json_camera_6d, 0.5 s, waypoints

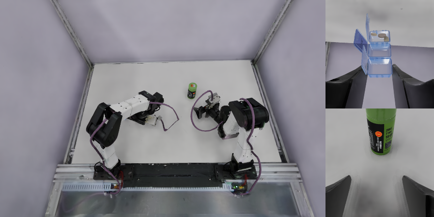R 226 -23 1059, -53 -63 56, 84 -48 25, 86. L -190 29 979, -52 21 83, -23 90 -37, 39. Camera 955, -4 -50 -87
{"right": {"position": [0.226, -0.023, 1.059], "rotation": [-0.113, -0.605, -0.788, 0.840, -0.482, 0.249], "gripper": 0.086}, "left": {"position": [-0.190, 0.029, 0.979], "rotation": [0.823, 0.381, 0.421, -0.225, 0.900, -0.374], "gripper": 0.039}}

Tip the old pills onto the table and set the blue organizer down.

{"right": {"position": [0.229, -0.035, 1.057], "rotation": [-0.105, -0.585, -0.804, 0.858, -0.462, 0.223], "gripper": 0.087}, "left": {"position": [-0.206, 0.033, 0.973], "rotation": [0.646, 0.484, 0.590, -0.273, 0.869, -0.413], "gripper": 0.000}}
